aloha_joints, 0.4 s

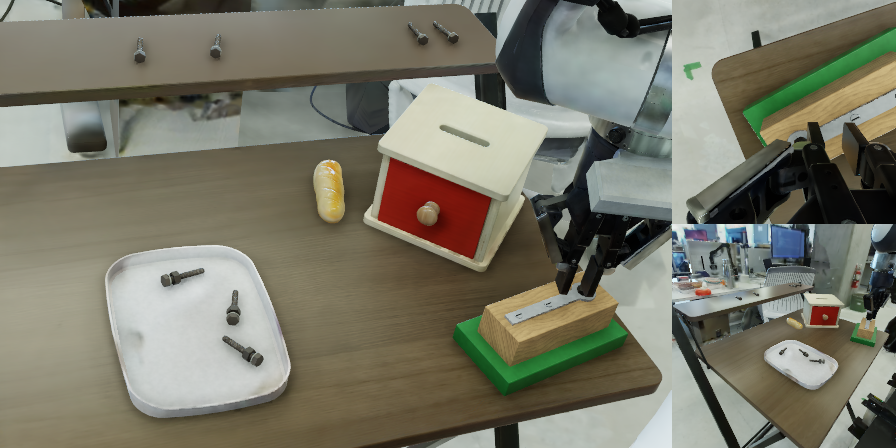R joints -11 29 -12 -117 9 144 -22, 536 -224 84, -5 2 -100, 13 99 1, 23. Camera -97 213 690, 74 -22 -63, -17 -98 15
[-0.195, 0.512, -0.202, -2.048, 0.163, 2.514, -0.382, 0.26]

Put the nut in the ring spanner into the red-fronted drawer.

[-0.216, 0.550, -0.201, -1.996, 0.170, 2.547, -0.394, 0.26]
